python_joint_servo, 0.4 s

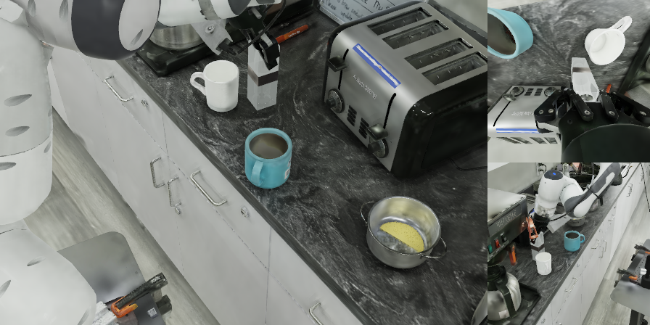R joints 25 18 12 -115 -26 147 54, 546 383 128, 33 2 -94, -3 100 1, 47. Camera 79 -459 888, 30 60 -74, 89 -45 0
arm.servo_j([0.444, 0.313, 0.208, -2.008, -0.451, 2.568, 0.934])
arm.gripper.move(0.047)

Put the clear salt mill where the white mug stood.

arm.servo_j([0.460, 0.341, 0.193, -1.999, -0.496, 2.591, 0.956])
arm.gripper.move(0.006)
